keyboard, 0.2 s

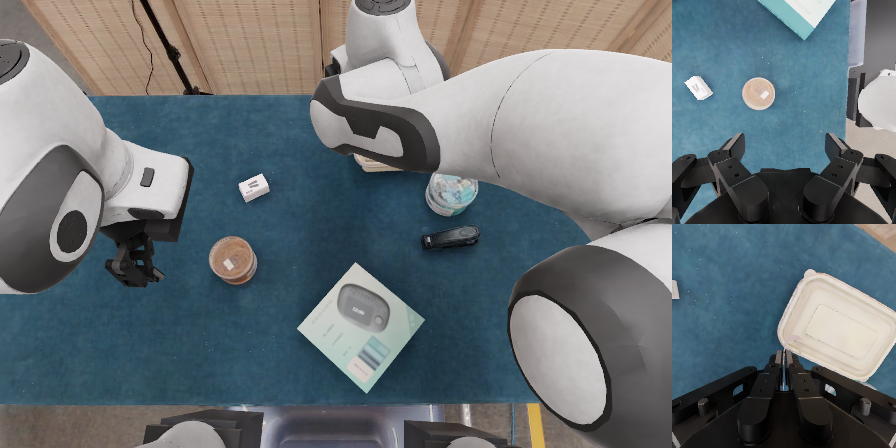R 57 698 441, 0 100 1, 88 -1 48, 3. L -242 548 182, 1 100 -6, -6 -6 -100, 85. Camera 849, 0 93 36, 100 0 0

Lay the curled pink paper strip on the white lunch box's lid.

R> d27 f7 w21 x3
